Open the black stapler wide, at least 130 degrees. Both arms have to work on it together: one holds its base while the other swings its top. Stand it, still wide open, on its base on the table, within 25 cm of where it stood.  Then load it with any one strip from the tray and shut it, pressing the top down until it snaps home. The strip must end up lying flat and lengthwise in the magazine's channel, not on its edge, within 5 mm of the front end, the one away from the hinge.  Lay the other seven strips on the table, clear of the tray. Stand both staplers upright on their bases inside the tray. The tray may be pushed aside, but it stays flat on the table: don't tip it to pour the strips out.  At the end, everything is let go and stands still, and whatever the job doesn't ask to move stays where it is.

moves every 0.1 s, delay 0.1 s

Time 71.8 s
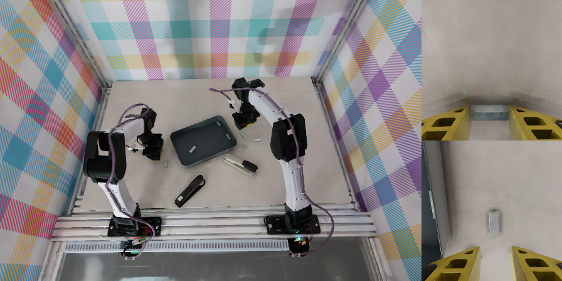C560 R535720398500600496588502548023 L437735369519598497507501600030

hold
L501498500
L501498500
L501499500
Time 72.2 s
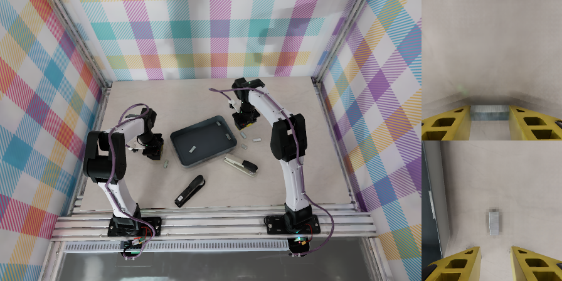C560 R535720398500600496588502548023 L437735369520598498507501600030

L501499499
hold
hold
hold
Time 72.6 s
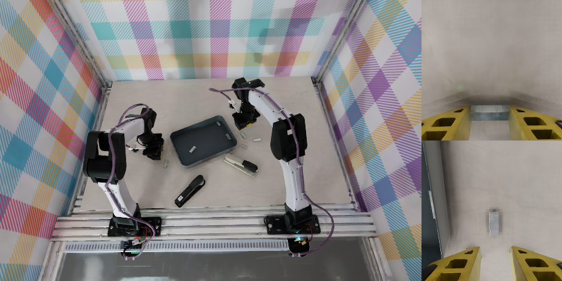C560 R535720398500600496588502548023 L438735369521598497507501600030

L500499500500499500525
L500498500500499500525
L500490500500499500515
L500482500
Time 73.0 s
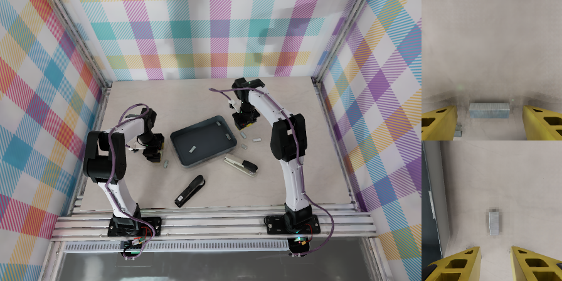C560 R535720398500600496588502548023 L438735369521598497506501600053

L500465500501502500500
L500448500502504500500
L508436503508518499500
L516433502511531498500
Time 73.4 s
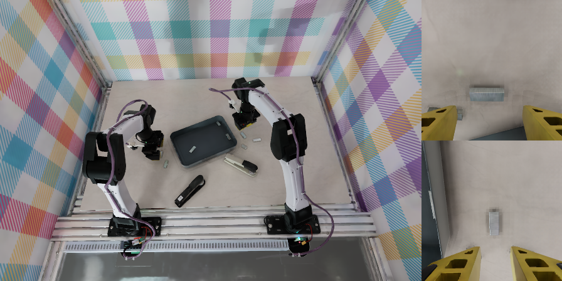C560 R535720398500600496588502548023 L438728370521598498508500600053

L531449501514544499500
L544467501515552499500
L550481502517557499500
L549485508520558499500
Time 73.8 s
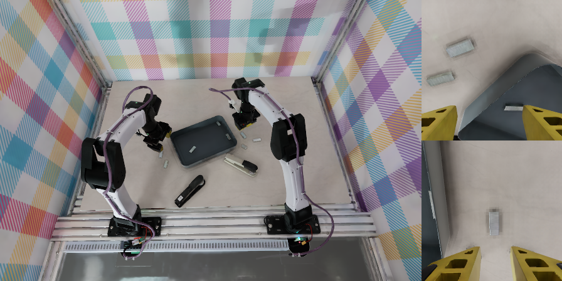C560 R535720398500600496588502548023 L448715373523597503545487589053

L547486516524559498500
L548487522528561498500
L550489526530562498500
L551491527531562498500
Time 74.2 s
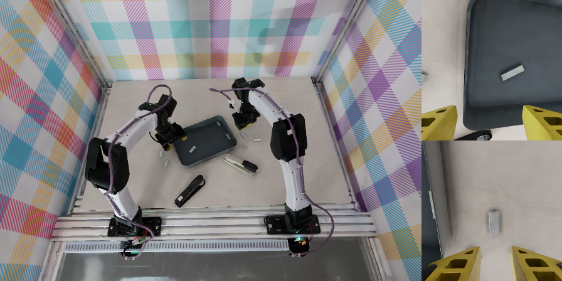C560 R535720398500600496588502548023 L463714372526596504584475548053

L553491529532562498500
L554490529533562498500
L557488530535561498500
L559487530535561497500
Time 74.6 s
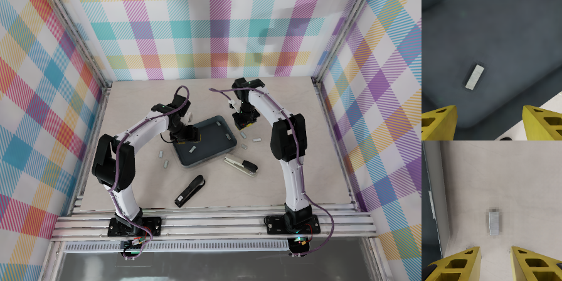C560 R535720398500600496588502548023 L478714376531595508594470487053

L560487530535558497500
L561486530535555497500
L559488528533548497500
L557490526530543496500
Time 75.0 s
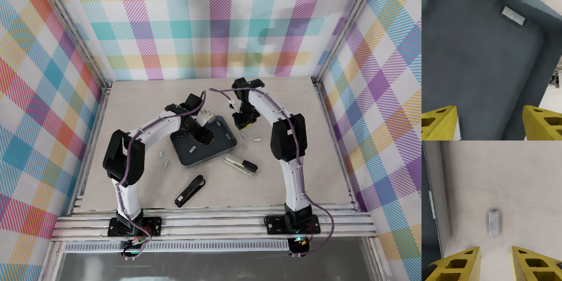C560 R535720398500600496588502548023 L494714379538592513572479434053

L547498523525533496500
L538504521521526496500
L527506517515517496500
L520506515512511495500
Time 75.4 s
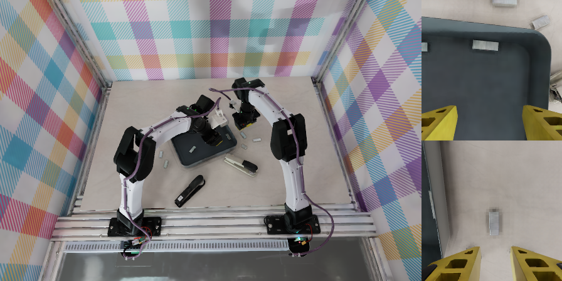C560 R535720398500600496588502548023 L504718382542589515548492413053

L516500513510507495500
L514497510508505495500
L512497507506504496500
L511498506505504496500
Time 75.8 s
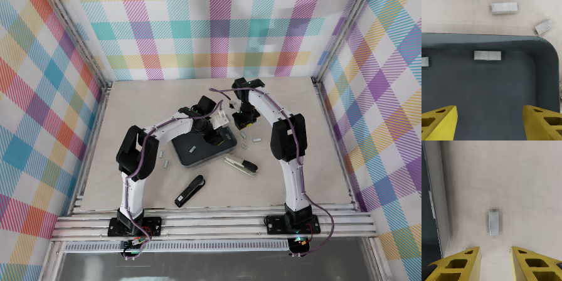C560 R535720398500600496588502548023 L506719384544588518544496410053

L510498505505504497500
L510498505505504497500
L509500504504503497500
L507501502502502498500
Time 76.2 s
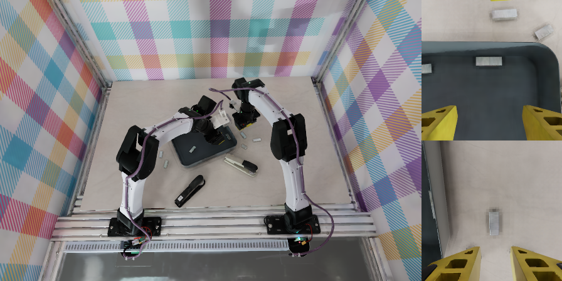C560 R535720398500600496588502548023 L507719385546587519543498410053

L503501501
hold
hold
hold
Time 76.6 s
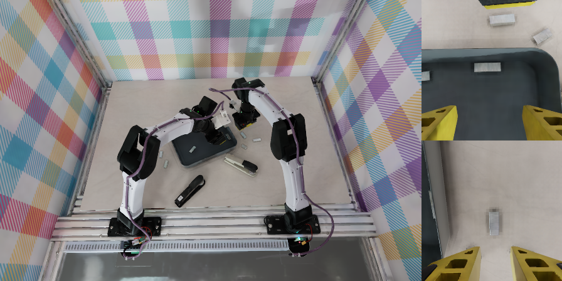C560 R535720398500600496588502548023 L509719385547586520541498409053

hold
R501495496
R503489492 L500498500
R506478483 L499499500
R509465477
R511450472
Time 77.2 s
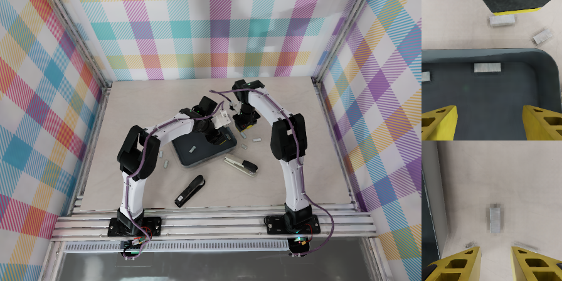C560 R536721395501600493588502548023 L509719385547586520541498409053

R512440470504500501500
R511444470503500501500 L504506503
R511454470 L510513506
R510467474 L516523510500498500500
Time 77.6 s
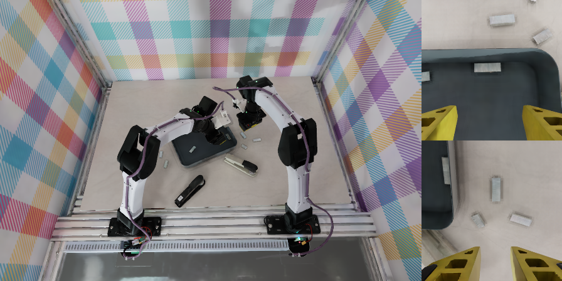C560 R538708389500600497588502548023 L509720385547586519541498409053

R508474477 L523528513501497500500
R506480482 L523520515503497499500
R505482485 L521511517504496498500
R504483488 L515502518505496497500
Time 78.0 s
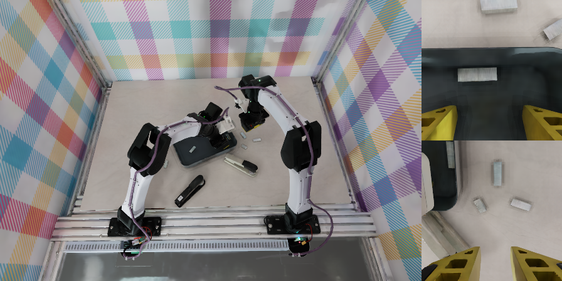C560 R540704386501600495588502548023 L513731385546588515540495409053

R503483490 L512498518505496498500
R503483490 L510498515505497499500
R503483490 L509499514504497499500
R503485492 L508501511504497499500
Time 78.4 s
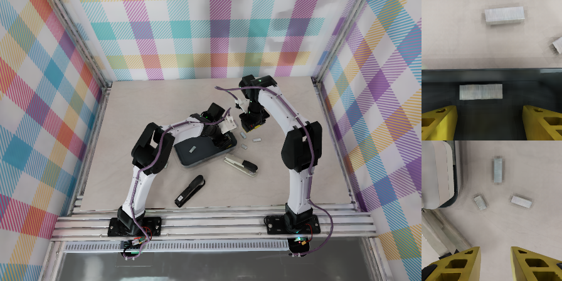C560 R540703384500600495588502548023 L516733388547586517541496409053

R501490495 L508503511503497500500
R500498497 L506502509503497500500
R499502500 L504502508502497501500
R499502501 L502502507502497501500
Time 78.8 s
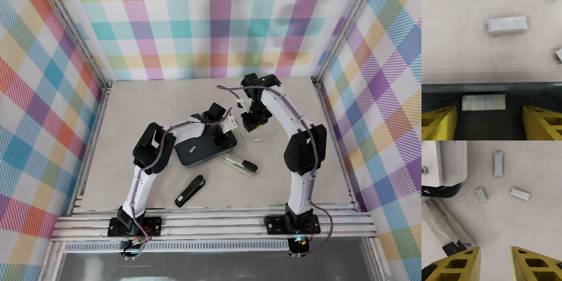C560 R541699382500600496588502548023 L517733389548586519541497409053

R499502501 L502502507502497501500
R499502501 L502502506502497501500
R499502501 L502503506501497501500
R499502501 L502502506
R499502501 L500502504
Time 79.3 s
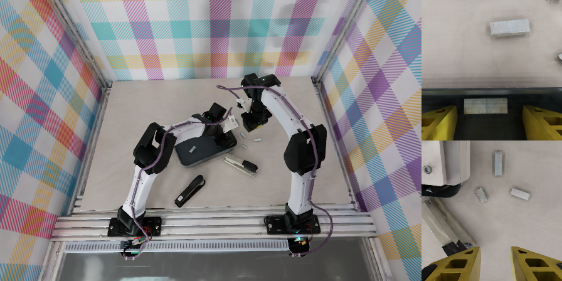C560 R541699382500600496588502548023 L518733390548585521543498410053

R499502501 L499502501
R499502501 L498502500
R500502502 L498502499
R500502501 L498502499
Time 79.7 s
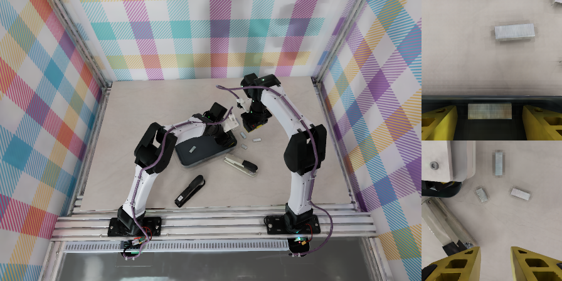C560 R541699382500600496588502548023 L518733390547585521543498410053

R500502501 L498502499
R500502502 L499502499
R500502501 L499502499
R500502501 L499502499
R500502501 L499502499
R500501501 L499502499
R500502501 L499501499500500501473
R500502501 L499501499500500501473
L499501498499501500486
L499501498499501500494
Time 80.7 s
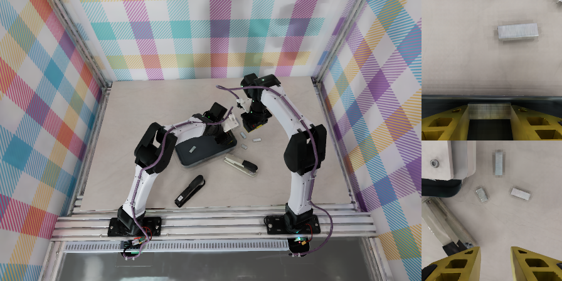C560 R541700382500600496588502548023 L518733391547586522544499410033

L500501498499501500494
L500501498499501500494
L495494496499501500504
L491488494
L483474489
L475459484
L463443486
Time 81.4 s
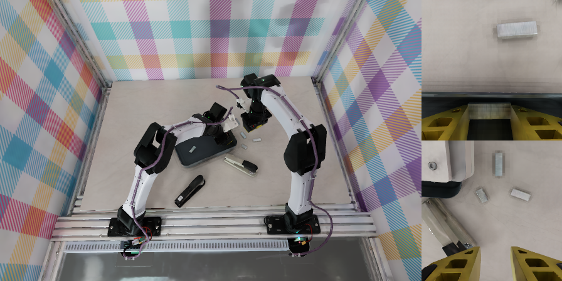C560 R541700383500600496588502548023 L516733388545587520544498410033

L457427495502503498500
L450435520504505496500
L445452537504508496500
L443469550503510497500
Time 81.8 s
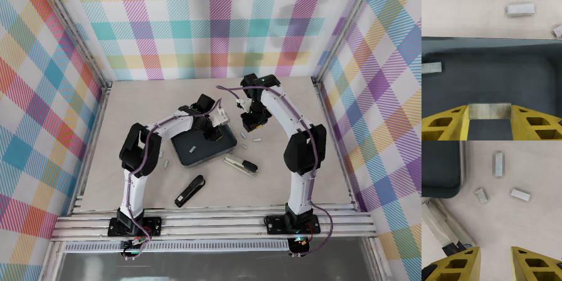C560 R541700383500600496588502548023 L503720391545587519544497410033

L444480553502512498500
L448493546500514499500
L451499538498514499500
L462509525498513498500
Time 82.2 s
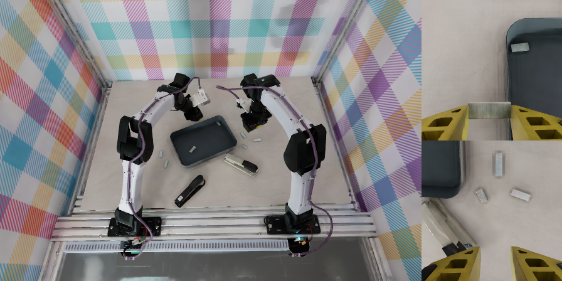C560 R541700383500600496588502548023 L483716413546586521541500409033

L472518516498512498500
L487526501498510498500
L498529496499508497500
L505523494501506497500
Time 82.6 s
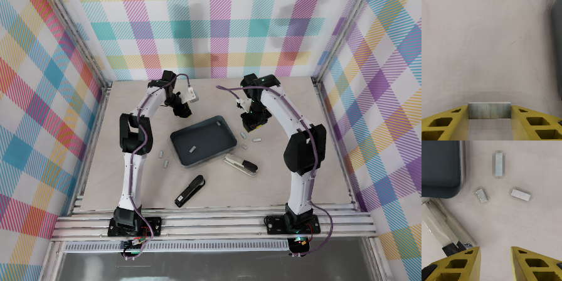C560 R541700383500600496588502548023 L472725420546587515536497407033

L506518499503505496500
L507510504505504496500
L507506506505504496500
L507501504505503496500
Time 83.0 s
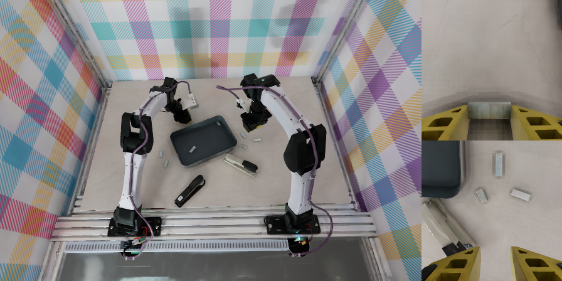C560 R541700383500600496588502548023 L472733419547588512534495406033

L506499503504503496500
L505499501503503497500
L504499499502502498500
L504499499502502498500
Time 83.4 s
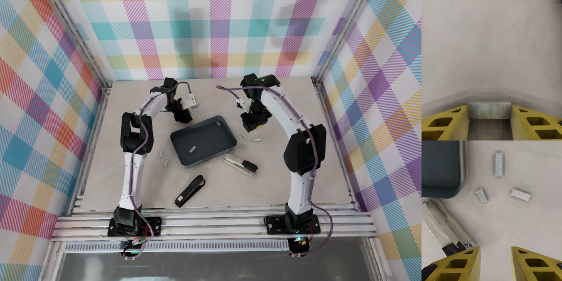C560 R541700383500600496588502548023 L472733420548587514533497406033

L503499499501502498500
L502499497
L501499497
L501499497
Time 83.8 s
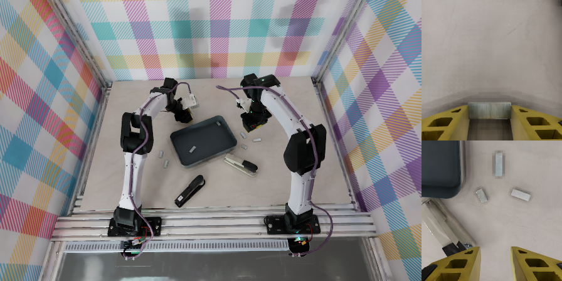C560 R541700383500600496588502548023 L473733420550585515532498405033

L500499496
L500499497
L500499497
L500499497
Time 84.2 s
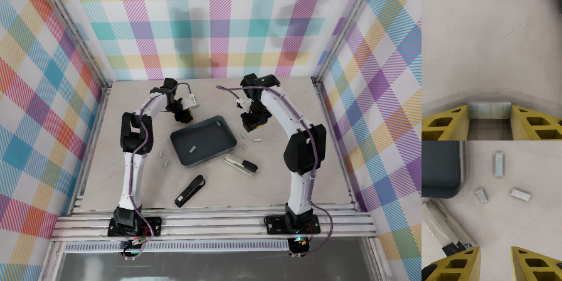C560 R541700383500600496588502548023 L473733420550585515531498405033

L500498497499500500514
L500498498500500500509
L499490499500500500505
L498482500
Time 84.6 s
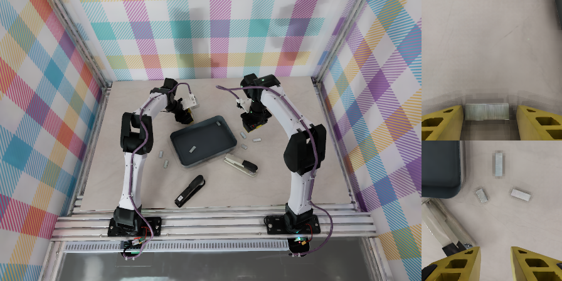C560 R541700383500600496588502548023 L474733420551585515531498405043

L499464499500498501500
L499446500501497502500
L515436495506492502500
L532429490511487503500
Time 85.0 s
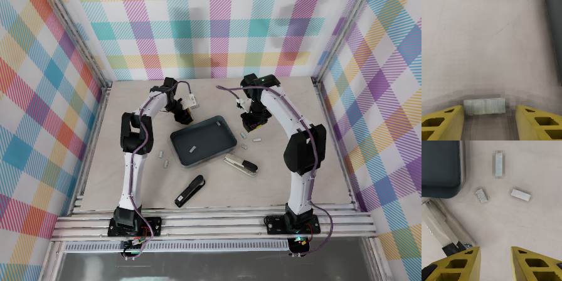C560 R541700383500600496588502548023 L473731418549586511532494405042

L548440481514482503500
L558452485518479502500
L554467495519477501500
L545474505519476500500
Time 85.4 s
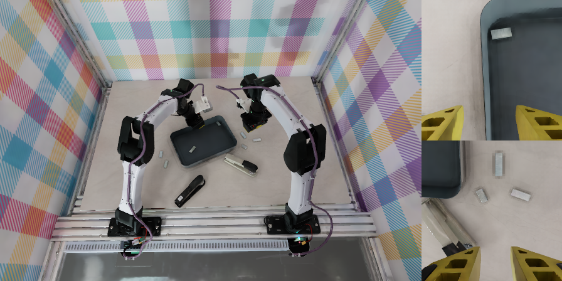C560 R541700383500600496588502548023 L492721401540590518541500409042

L535474514519478499500
L528471517519480497500
L518470522518484495500
L511472524516487494500
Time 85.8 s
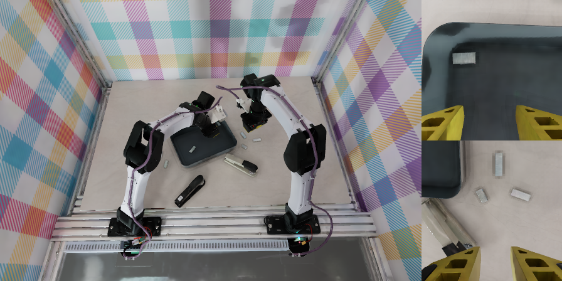C560 R541700383500600496588502548023 L501725397532591527551508414042

L507469526515490493500
L506467525514493493500
L507465524513495493500
L507465522512495494500
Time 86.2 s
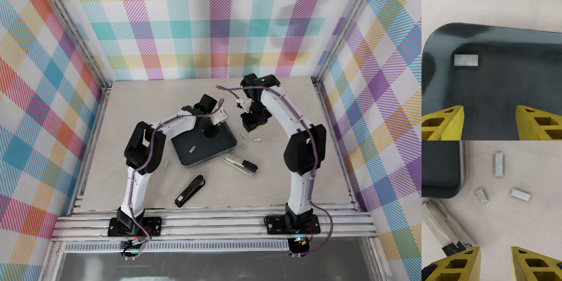C560 R541700383500600496588502548023 L502727398531590531555510417042

L507465521512496494500
L507465521512496494500
L507467519511497494500
L507472516509498495500
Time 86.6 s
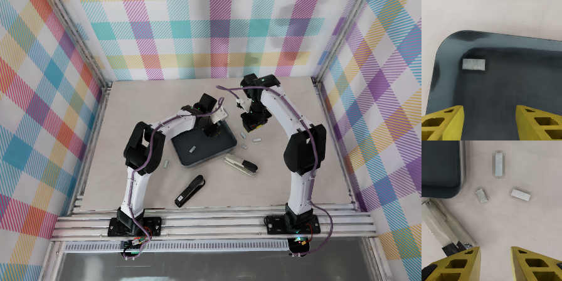C560 R541700383500600496588502548023 L502724399531588535557512419042

L505481512506499496500
L503491507503499498500
L501498503
hold
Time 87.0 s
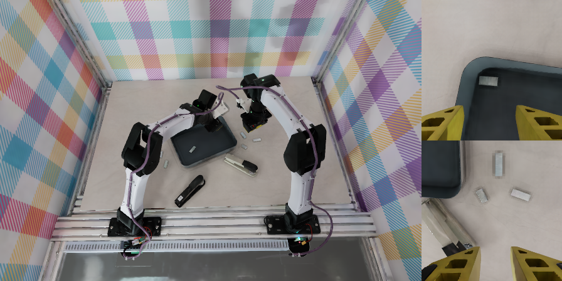C560 R541700383500600496588502548023 L503718403534584542559516421042

hold
hold
L499503499
L499503499
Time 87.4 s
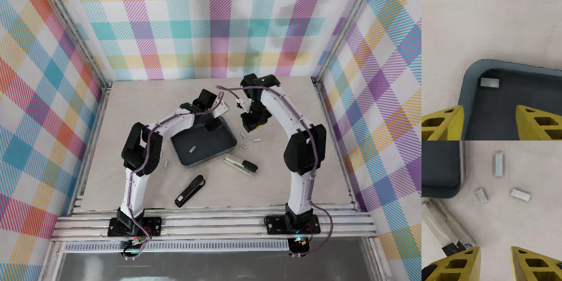C560 R541700383500600496588502548023 L504717403534584542559516421042

L503509503499500501460
L506515508499499501460
L510526513499498501481
L512542515497497502500
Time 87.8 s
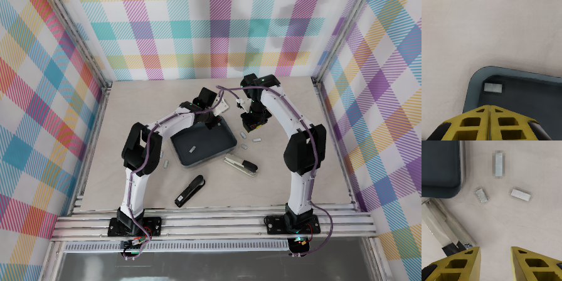C560 R541700383500600496588502548023 L505714406535582546560517422000

L510552511495498503500
L509550508495499503500
L508538505497500502500
L508528506
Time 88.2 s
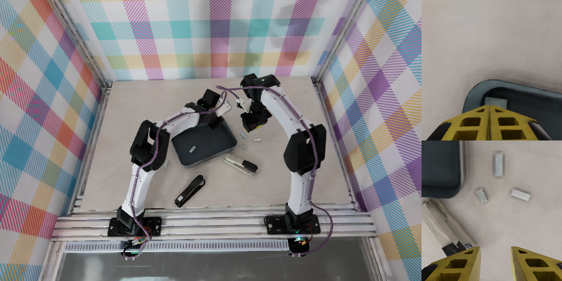C560 R541700383500600496588502548023 L507723409533584544562516423000

L507522504
L505522501
L503527499497500502500
L502530498497500502500
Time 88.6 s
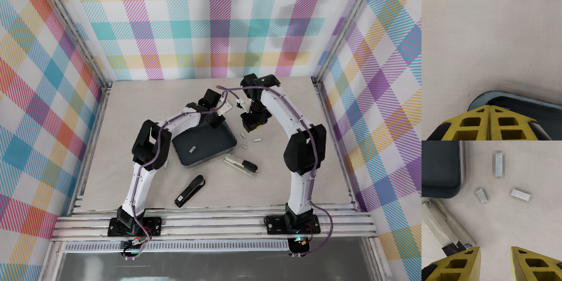C560 R541700383500600496588502548023 L508723411534582545562516423000

L502533498497500502500
L502534497497500503500
L501536496496500503500
L500538495496501503500
